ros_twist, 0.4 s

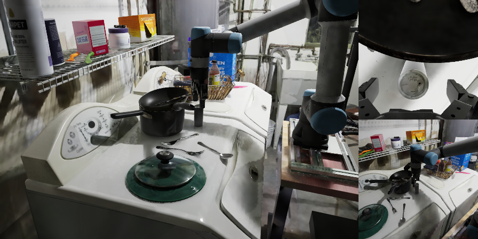R 472 201 98, -1 0 -100, 57 -82 0, 85. Camera 182 1233 467, 32 -87 -38, -94 -34 0

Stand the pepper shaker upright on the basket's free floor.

twist: {linear: {x: 0.000, y: 0.001, z: 0.002}, angular: {x: 0.00, y: 0.00, z: 0.00}}
gripper: {position: 0.085}
